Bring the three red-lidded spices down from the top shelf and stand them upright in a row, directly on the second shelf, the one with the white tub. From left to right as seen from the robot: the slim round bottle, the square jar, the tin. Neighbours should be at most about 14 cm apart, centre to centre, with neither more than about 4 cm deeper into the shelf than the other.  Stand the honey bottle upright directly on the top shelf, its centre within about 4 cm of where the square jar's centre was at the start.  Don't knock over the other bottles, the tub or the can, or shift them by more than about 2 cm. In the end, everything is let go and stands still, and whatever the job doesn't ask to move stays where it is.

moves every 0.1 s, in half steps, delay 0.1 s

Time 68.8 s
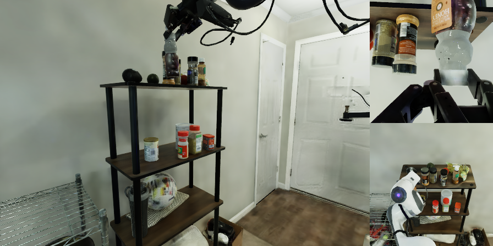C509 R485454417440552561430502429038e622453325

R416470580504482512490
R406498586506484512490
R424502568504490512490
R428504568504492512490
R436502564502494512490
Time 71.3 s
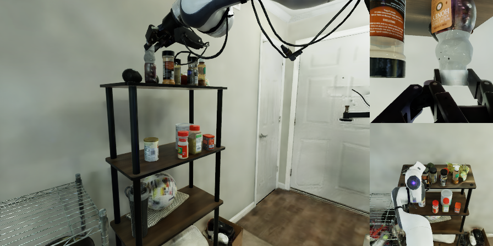C509 R463459439428545554440500420044e598459337

R500504496500500500515
R500508496500500498507
R500506496
R500506496
R500502496
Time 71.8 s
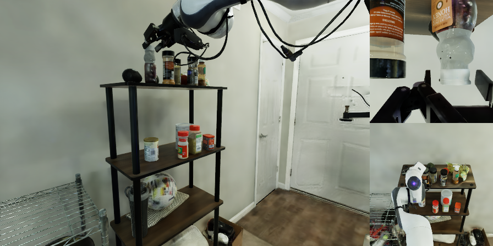C509 R463460439428544554440500420060e598459337

hold
hold
hold
hold
hold
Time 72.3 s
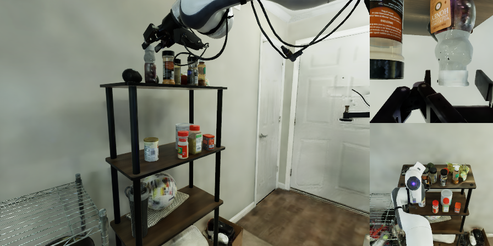C509 R462460439428544554440501420060e598459337

hold
hold
hold
R510494494
R516490488
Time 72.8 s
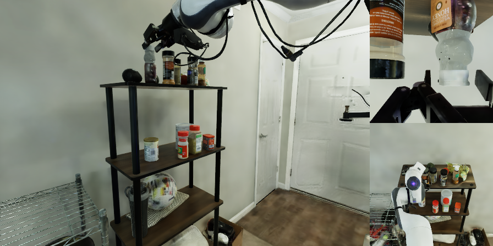C509 R463460439428544554440500420060e599458337

R528480479498498500500
R539476471
R551468461498494498500
R561464453498494496500
R571454444498492496500
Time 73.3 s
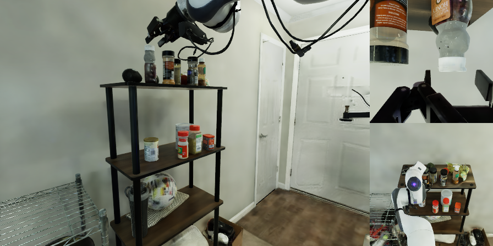C509 R467454436428543554440500420060e604457335

R575446438498492496500
R573446438498492496500
R567448438500490496500
R545470453500492496500
R523490467500494496500
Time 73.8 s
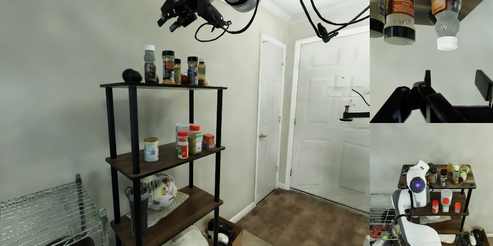C509 R481442427426543551443498418060e617454330

R506506482502494494500
R496512490502496494500
R492510492502496494500
R492506492504496496500
R494500494
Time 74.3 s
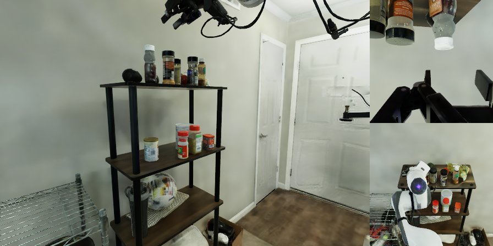C509 R482442425426545550444499417060e620454329

hold
R500498504
R502498506
R502500506
hold
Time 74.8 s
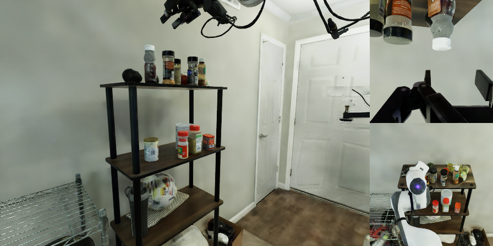C509 R482442425426545550445501417060e620454329

hold
hold
hold
hold
hold
hold
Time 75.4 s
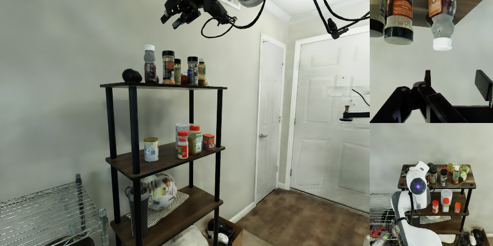C509 R482443425426545550445500417060e620454329

hold
hold
hold
hold
hold
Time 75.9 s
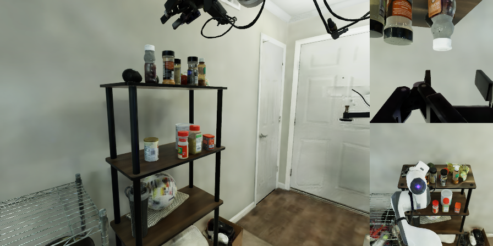C509 R482443425426545550445500417060e620454329

hold
hold
hold
hold
hold
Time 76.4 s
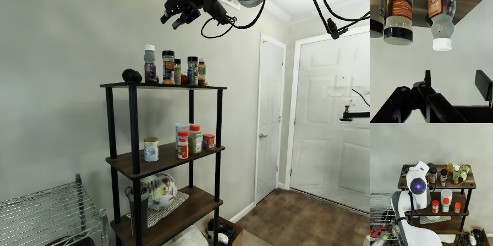C509 R482443425426545550445500417060e620454329

hold
hold
hold
hold
hold
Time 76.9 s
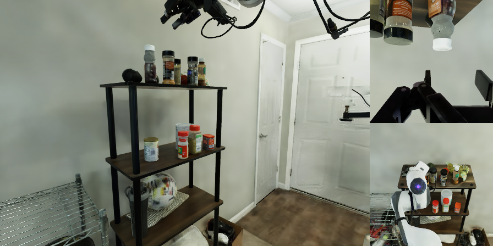C509 R482443425426545550445500417060e620454329

done
